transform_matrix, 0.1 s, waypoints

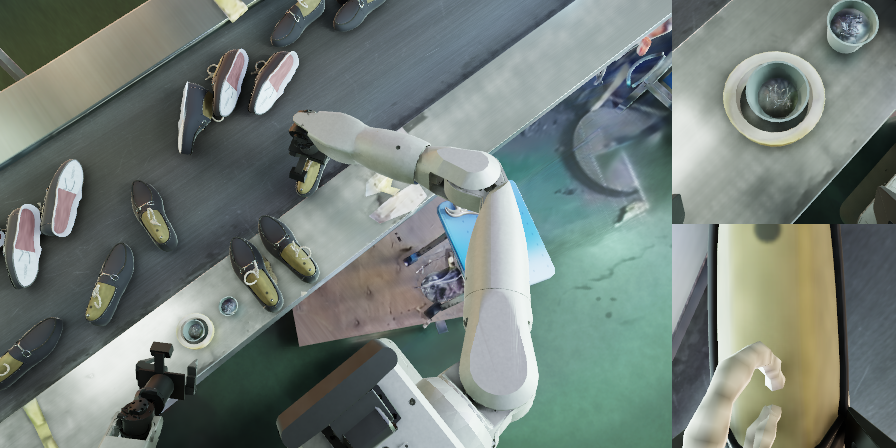R 689 -335 63, 2 -8 -100, 85 52 -2, 60. L 433 266 139, 41 -42 -81, -71 -71 0, 89. Camera 158 -1 1404, 24 -19 -95, -62 -79 0
right matrix: -0.522 0.853 0.024 0.689 0.849 0.522 -0.085 -0.335 -0.085 -0.024 -0.996 0.063; gripper: 0.060
left matrix: 0.572 -0.708 0.413 0.433 -0.571 -0.706 -0.419 0.266 0.588 0.004 -0.809 0.139; gripper: 0.089

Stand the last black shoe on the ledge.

right matrix: -0.518 0.854 0.045 0.695 0.850 0.520 -0.081 -0.339 -0.093 -0.004 -0.996 0.100; gripper: 0.019
left matrix: 0.567 -0.708 0.421 0.433 -0.569 -0.707 -0.420 0.266 0.595 -0.001 -0.804 0.139; gripper: 0.090
